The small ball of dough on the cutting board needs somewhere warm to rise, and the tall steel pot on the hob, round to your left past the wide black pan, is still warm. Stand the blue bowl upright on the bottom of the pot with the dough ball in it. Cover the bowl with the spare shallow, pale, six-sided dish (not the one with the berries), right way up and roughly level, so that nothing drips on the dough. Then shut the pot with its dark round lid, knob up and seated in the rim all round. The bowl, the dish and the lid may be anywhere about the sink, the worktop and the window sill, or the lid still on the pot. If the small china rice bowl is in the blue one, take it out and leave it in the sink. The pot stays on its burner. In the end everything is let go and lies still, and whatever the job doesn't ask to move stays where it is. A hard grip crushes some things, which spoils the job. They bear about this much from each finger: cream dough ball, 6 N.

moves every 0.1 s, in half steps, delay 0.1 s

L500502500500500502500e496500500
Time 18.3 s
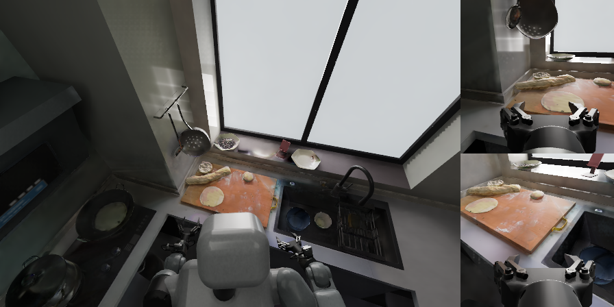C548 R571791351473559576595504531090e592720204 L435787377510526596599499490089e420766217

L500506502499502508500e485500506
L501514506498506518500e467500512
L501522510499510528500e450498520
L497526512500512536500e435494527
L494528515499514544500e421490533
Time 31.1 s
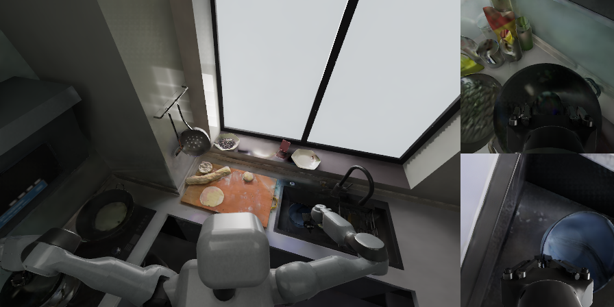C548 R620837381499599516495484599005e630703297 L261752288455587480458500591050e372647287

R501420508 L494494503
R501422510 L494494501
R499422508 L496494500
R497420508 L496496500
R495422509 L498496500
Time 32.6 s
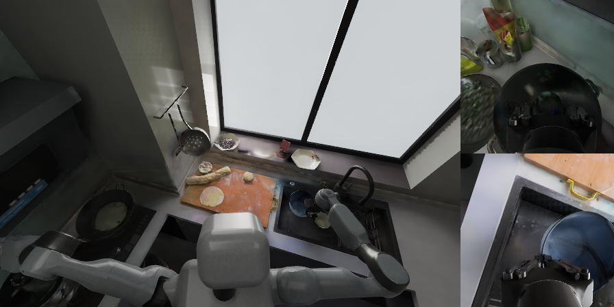C548 R613795382499599516495484599005e633702280 L260752288455587480458499591050e371646285

R496482504
R496484502
R496484502
R496484502
R498488504
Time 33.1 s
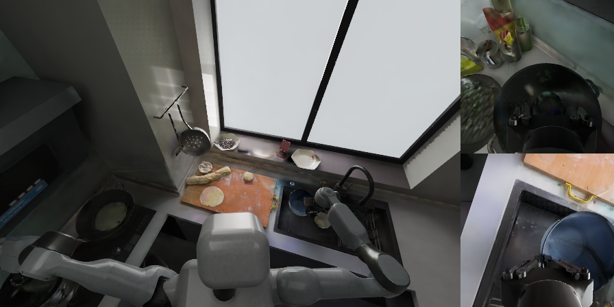C548 R612792382499599516495484599005e633702280 L260752288455587480458499591050e371646284

R498492504
R500496502
R500496502
R500496502
R500496502
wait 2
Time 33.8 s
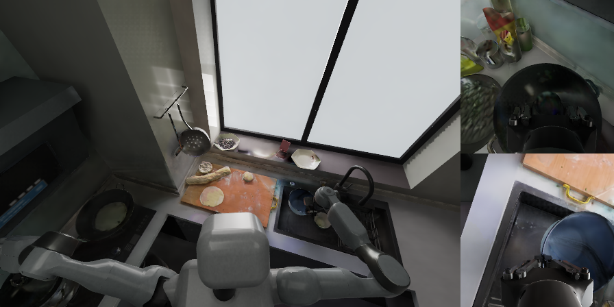C548 R611791382499599517495483598005e633702280 L260752288455587480458499591050e372646284

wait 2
R480500504500494500496 L530500497
R461500508500488500496 L559500491
R447502510500484500496 L577500489
R462504506500490500496 L551504490
R464504504500490500496 L553506490500500500490
R456504505498488500496 L561500489e546462515
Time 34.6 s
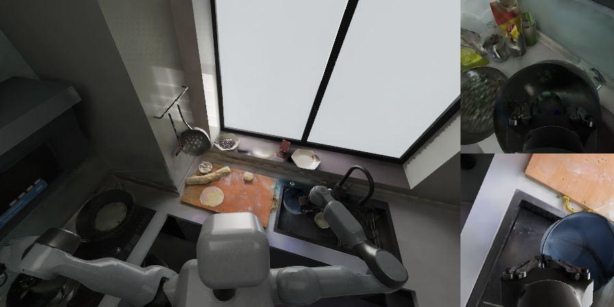C548 R603790384498598518488482598005e633701283 L272752286454587480458499591050e379638284

R445504508498486500496 L577500489e554456518
R462504504500490500496 L553504488
R462504504500490500496 L553506488500500500490
R456504505498488500496 L561500489
R447504508498486500496 L577500487
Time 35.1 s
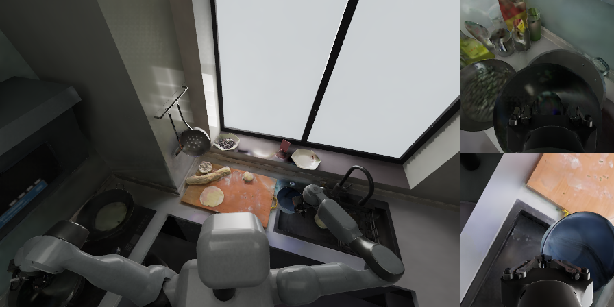C548 R594790386496598517479483596005e632700288 L286751285453586481459498591050e389630286

R462504504500490502496 L553504490e536480514
R462504504500490502496 L553504490500500502490e536482516
R456504505498488500496 L563500489
R444504506498484500496 L579502485
R462504504500490500496 L551504490
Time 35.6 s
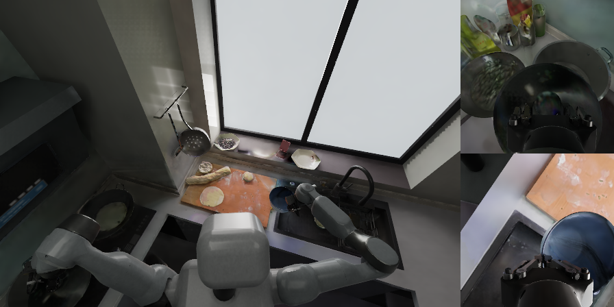C548 R583790388494598517470482594005e631699294 L302751282451585481459497591050e399623287

R464504504500490500496 L551502490
R456504505498488500496 L561500491
R444504506498484500496 L577502489502498502490
R462504504500490500496 L551504492
R462504504500490500496 L553506492
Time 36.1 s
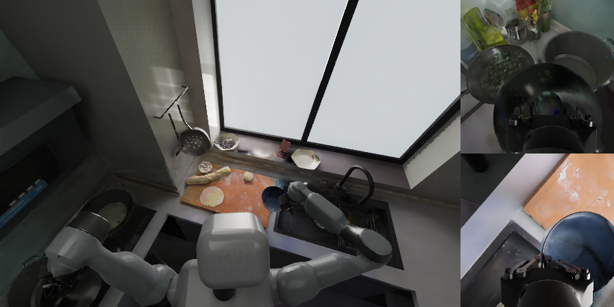C548 R573790389492598516461482590005e629698301 L316751280451585481458496591050e410619286

R456504505500488500496 L562502493
R446504506500486500496 L578504491
R462504502498490500496e489484527 L552506494
R460504504498488500496e487482532 L544526495500502500490
R455502509500486500496 L544544497
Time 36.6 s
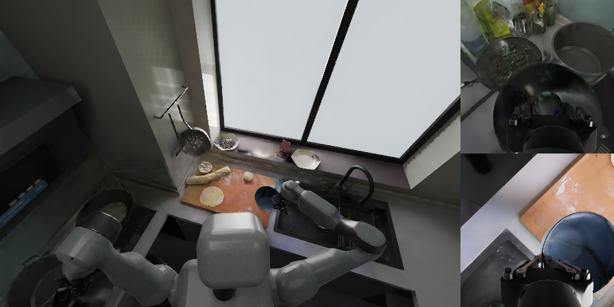C548 R563791390491598515453483586005e627696308 L329752278450585481458496591050e417616285

R445500510500486500496 L558558494500500500490e473506489
R447502508500486500496 L536566496e443516492
R447502508500486500496 L514574502
R447502508498486502496 L502576504
R462502506498490502496 L502548500
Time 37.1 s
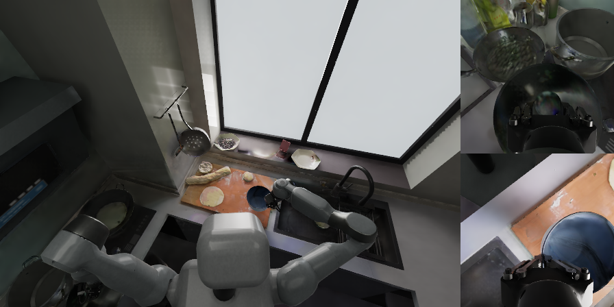C548 R551791393489598514443482580005e622694317 L336767277449584482458495591050e406620284

R467506508500492500496 L496548502
R458508507500490500496 L490560503
R449510508500488500496 L496576500
R464506506500492500496 L496548500
R468510504500494500496e481490526 L492546503
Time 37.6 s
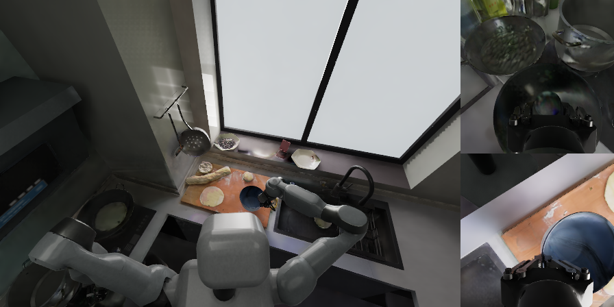C548 R542792394488598513437482575005e618693324 L336782277450584482458495591050e389630287

R464514506500492500496 L482558504
R458516507498490500496 L484574502
R470512503 L488548501
R478518502 L484546504
R476524503 L478558504
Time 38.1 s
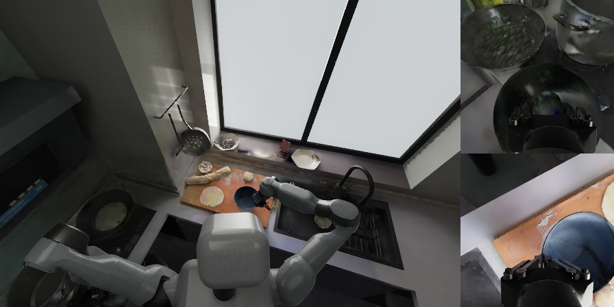C548 R534794396487598512433482572005e613692330 L332795278450584481458495591050e376642289

R476526501 L480562502e460558517
R482526500 L482548504e470548519
R488526501 L484544504
R492526499 L490536501
R496524498 L494528501
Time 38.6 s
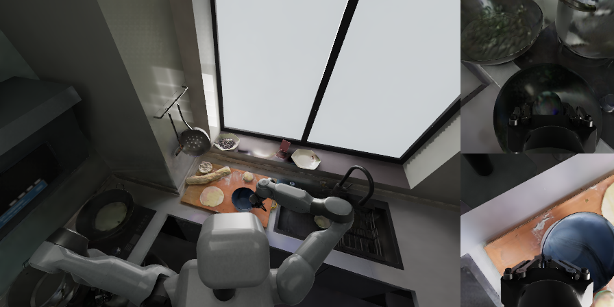C548 R530800397486598512433482572005e610694334 L328808279450584481458495591050e367654290

R498522498 L498524500
R500520500 L500524500e492524515
R500514498500500498520 L500514500500500500521e498514516
R502508498500500498520 L500506500500500498521
R500504498500500500516 L502502500500500498519
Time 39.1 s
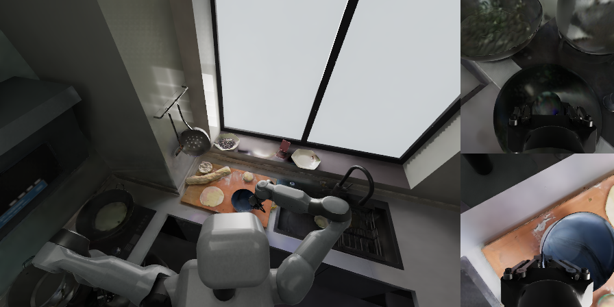C548 R529803397487598513433482572013e609695335 L327813279449584482459495591057e364659291

R500504496500500500505 L506504499500500498506
R502504496 L508504497
R502504498 L508504497
R502504498 L506504497
L504502500
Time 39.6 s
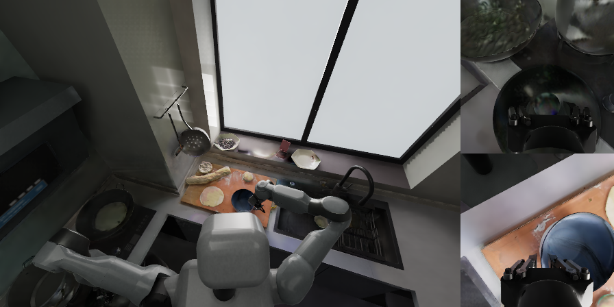C548 R529803397487598513433482572023e609694335 L327813279449584481459495591069e365658292

R504476496 L515480504
R507448493 L525458507
R504422498504494498500 L521438508
R502412502508488495500 L516430502
R497430527511482493540 L515428506e563432523
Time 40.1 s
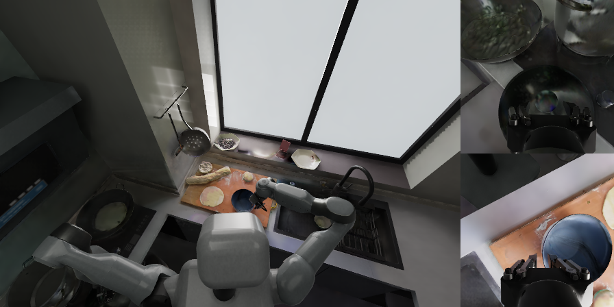C548 R531794395489599512430483570023e610691333 L331804280450585482459495591069e371650294

R495450549513478493540 L523430510e565436521
R497466549511482491540 L521442512
R496480557511484491536 L524446513500500500467
R494492569511480491525 L528444517500500500467
R494500573511480491513e461482532 L530446519500500500476
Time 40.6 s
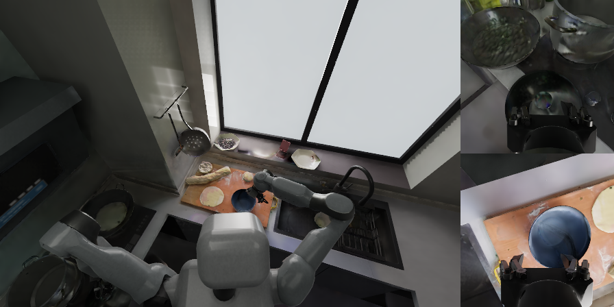C548 R530784406493598521418483555081e607686336 L336788283450584481459495591052e385636296

R496504573511482489500e459484533 L520470514502500500493
R498500575511480489500 L507490507
R494500573509480491500 L502500500
R496502571509482489500
R496504573511482489500
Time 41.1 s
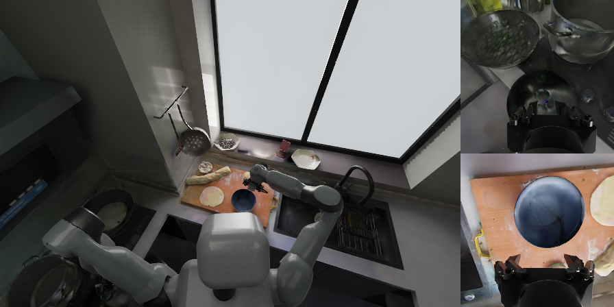C548 R529784425497596529408486537089e598684343 L339783286450584482459495591037e392631295

R494502571511482491500
R496504571509482491500
R496504573511480489500
R496506571511482489500
R495520565509482491500
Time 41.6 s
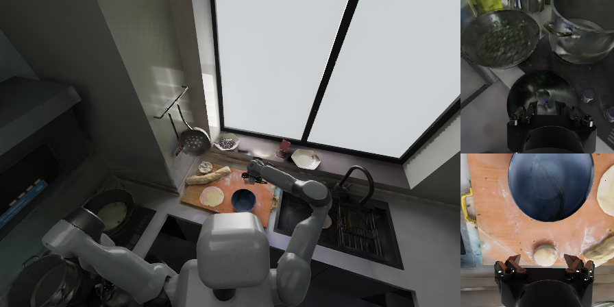C548 R529785443500592538402492520089e590685349 L339783285450584482459495591037e392630295

R495530563509482491500
R500536554507484491500
R498524532503490494500
R498526522504494496500
R496530519504494498500
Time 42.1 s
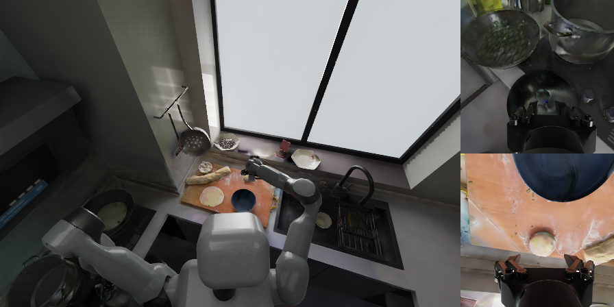C548 R528790456500590544400497506089e582688354 L339783285450584482459495591037e392630295

R500534514e479508510
R501528512502498498500e479502508
R499518512502496496500
R499514508
R499512508
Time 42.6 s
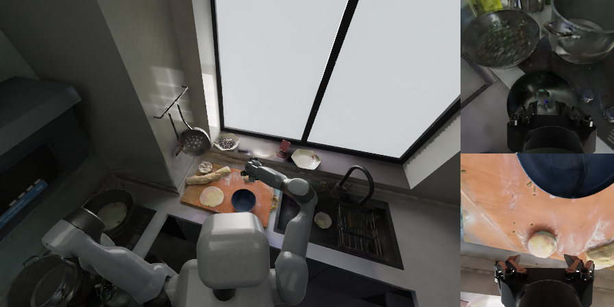C548 R528796459500589546400499503089e578690356 L339783285450584482459495591037e392630295

R499514506502498500500
R499514506
R498514504500498498500
R500510504
R498504502
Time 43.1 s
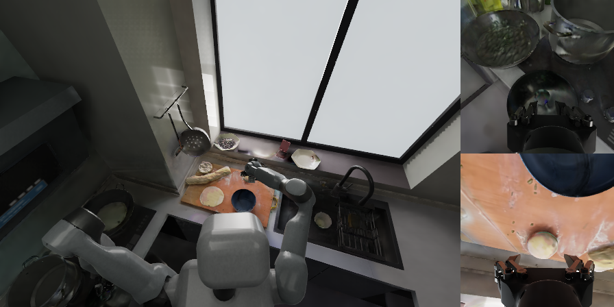C548 R528799461501589546400500501089e577692357 L339783285450584482459495591037e392630295

hold
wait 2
R499516510502482500500
R502530518502466500500
R514542519500464500500
R516540520502466500500
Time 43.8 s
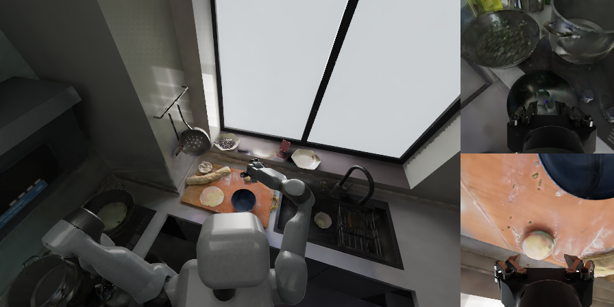C548 R526803463492588547401500484089e576694357 L339783285450584482459495591037e392630295

R514538521502472500500
R506536517500476498500e467512512
R502534518500486498500e461512512
R500530518502494498500
R497520510
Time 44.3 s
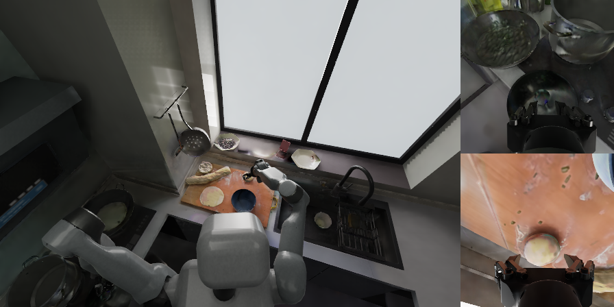C548 R528812468482588545407500464089e571698359 L339783285450584482459495591037e392630295

R497520508
R495518511
R495520509
R496512504
R498510504e482502504
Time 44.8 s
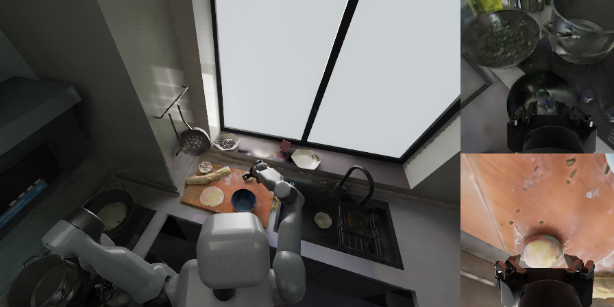C548 R527816470482587545407500463089e567703360 L339783285450584482459495591037e392630295

R499510506e480504504
R499510506
R495508509
R495512507
R496510504
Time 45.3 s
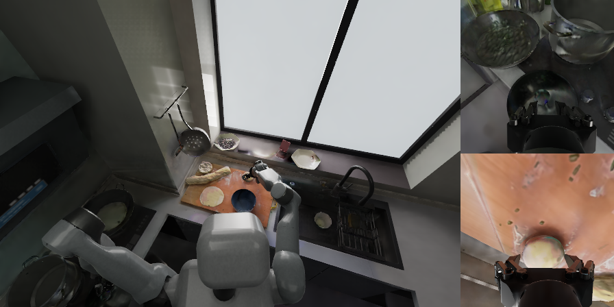C548 R527819471482587545407500463089e564705361 L339783285450584482459495591037e392630295

R498506500
hold
hold
hold
R500500500500500500487
R500500500500500500487
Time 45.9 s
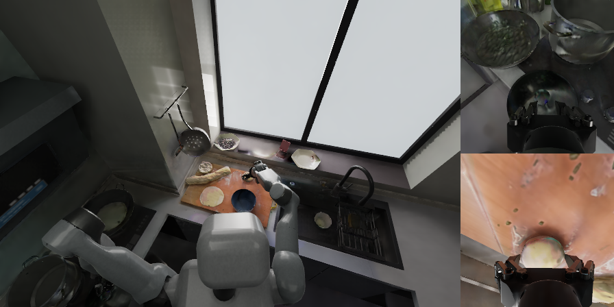C548 R526820472482587545407500463087e562706361 L339783285450584482459495591037e392630295

R500500500500500500490
hold
hold
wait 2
R500468498
R500436496
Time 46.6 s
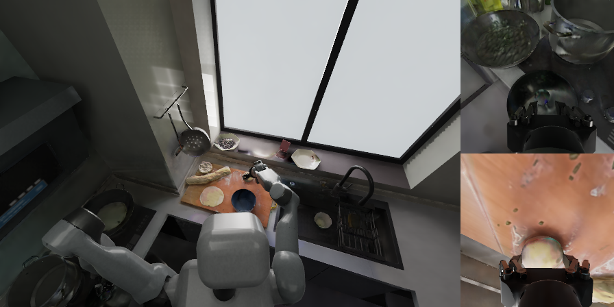C548 R526819471482588545407500463078e563705361 L339783285450584482459495591037e392630295

R496412486500504500500
R495406476498508500500
R484410447494512503500
R482412432494514501500
R478418414492516501500e533400468
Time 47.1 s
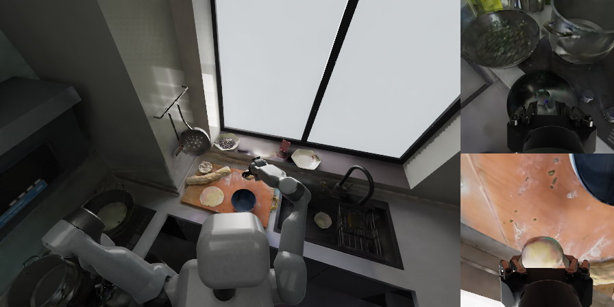C548 R526802463488590543404501470078e572688358 L339783285450584482459495591037e392630295

R476424410492516503500e525402467
R485442417494512499500
R486458429496512498500
R486470431496512500500
R487480457496506500500
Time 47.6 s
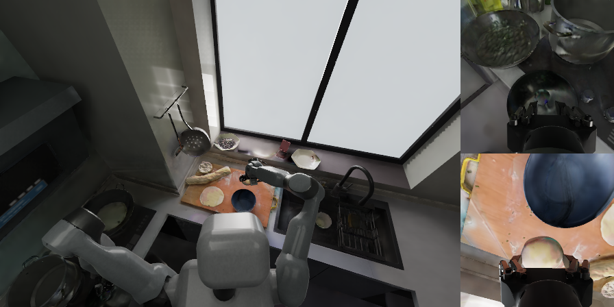C548 R522789442494592538401500484078e578671351 L339783285450584482459495591037e392630295

R487486457496506500500
R488488443496510500500
R480490426494508501500
R487490455
R485492457498506502500
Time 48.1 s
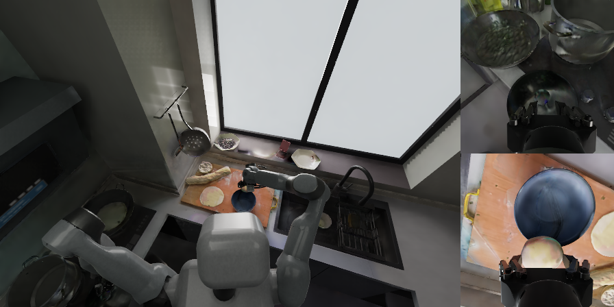C548 R520787428497594534400500491078e580666348 L339783285450584482459495591037e392630295

R488494443498510500500
R482496430494508501500e501476488
R485494453496506500500
R492492467498506500500
R492496465
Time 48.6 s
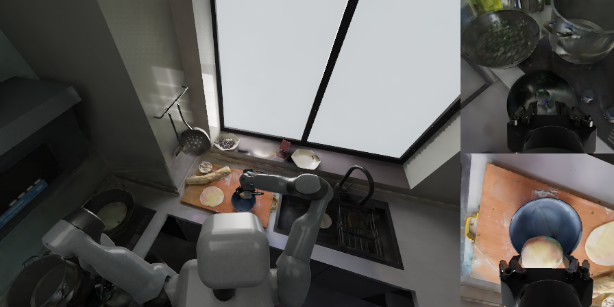C548 R518787415499595531400500499078e581662346 L339783285450584482459495591037e392630295

R490496465498504500500
R493496473
R492494481498502500500
R492496483
R493494487500502500500
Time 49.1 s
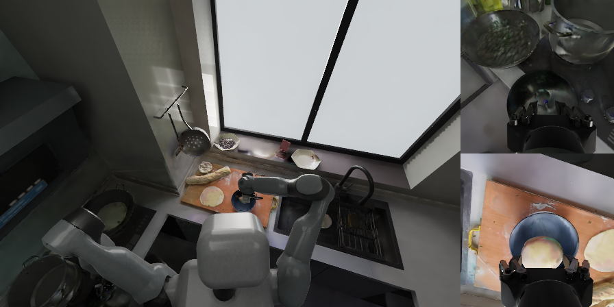C548 R517787408501596529400500502078e581661345 L339783285450584482459495591037e392630295

R493496487
R491496489500502502500
R493496489
R493494491
R495494494
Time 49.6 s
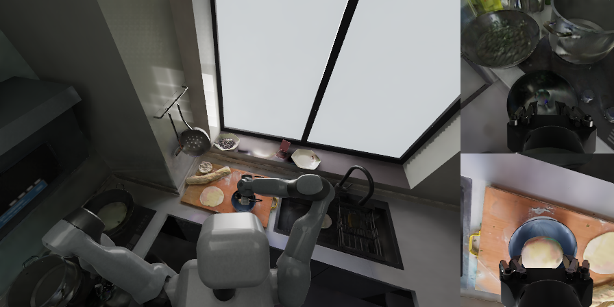C548 R516787405501596529400500503078e581660344 L339783285450584482459495591037e392630295

R496496500
R496496502
R496496502
R496496502
R498496502
hold
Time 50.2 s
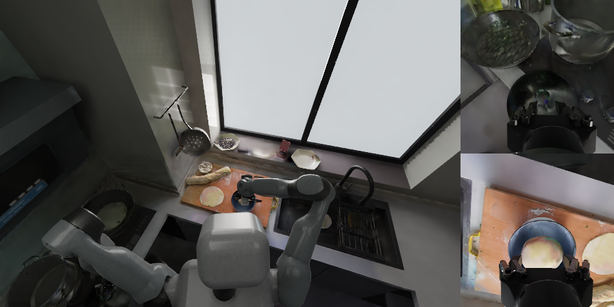C548 R516787404501596529400500503078e581660344 L339783285450584482459495591037e392630295

hold
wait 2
R499528510
R500558518
R504578518
R505554508
